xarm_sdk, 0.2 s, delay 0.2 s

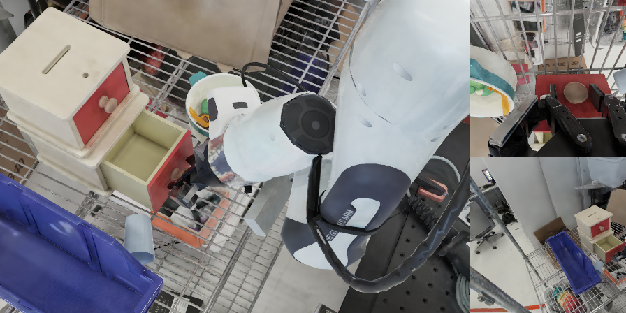R 637 52 55, 55 0 -84, 1 100 0, 50. Camera 356 389 864, 25 -43 -87, -87 -49 0
arm.set_servo_cartesian([637.5, 51.5, 55.1, 179.7, 33.2, 179.4])
arm.set_gripper_position(481)

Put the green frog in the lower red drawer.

arm.set_servo_cartesian([635.0, 53.7, 53.0, 179.8, 32.9, 180.2])
arm.set_gripper_position(485)
